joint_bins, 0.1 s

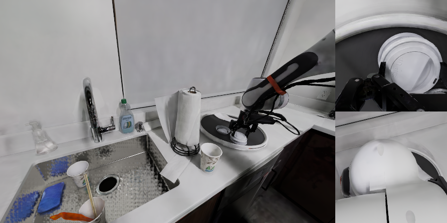R joints -3 14 -6 -132 3 147 14, 525 -92 54, 1 0 -100, 45 89 0, 76. Camera 143 555 473, 83 -36 -42, -38 -92 5

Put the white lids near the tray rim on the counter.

129 127 128 128 128 127 129 188
